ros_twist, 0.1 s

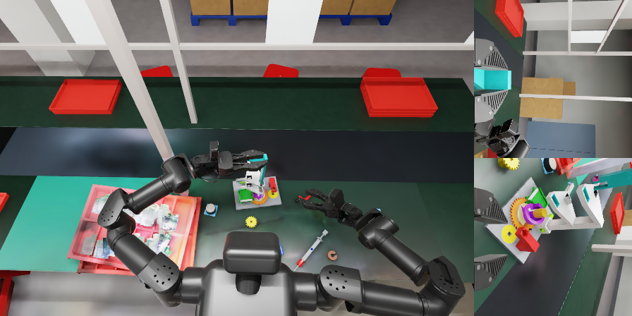R 420 -263 183, 55 65 -53, 76 -64 0, 43. L 449 -53 457, 18 -98 -4, -98 -18 2, 26. Camera -89 12 1319, 53 3 -85, 3 -100 -2

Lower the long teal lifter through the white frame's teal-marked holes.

right_twist: {linear: {x: 0.000, y: 0.000, z: 0.000}, angular: {x: 0.00, y: 0.00, z: 0.00}}
right_gripper: {position: 0.044}
left_twist: {linear: {x: 0.029, y: -0.003, z: -0.023}, angular: {x: -0.04, y: -0.10, z: -0.05}}
left_gripper: {position: 0.000}
